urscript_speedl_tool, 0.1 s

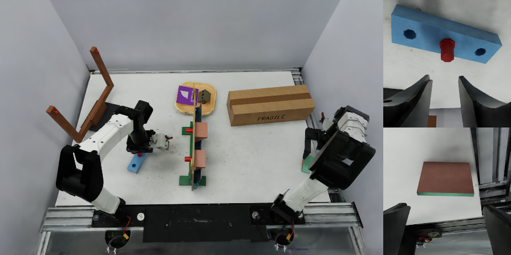R 492 886 374, -1 100 0, 96 1 -28, 89. L -249 871 418, -1 100 0, -6 0 -100, 35. Camera 959, -2 86 51, 100 2 0

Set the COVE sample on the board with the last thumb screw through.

speedl(in_tool([-0.013, -0.001, 0.068, -0.03, 0.00, 0.00]), a=5) # right
rq_move(0) # right
speedl(in_tool([0.003, 0.003, 0.058, -0.02, 0.02, 0.00]), a=5) # left
rq_move(155) # left
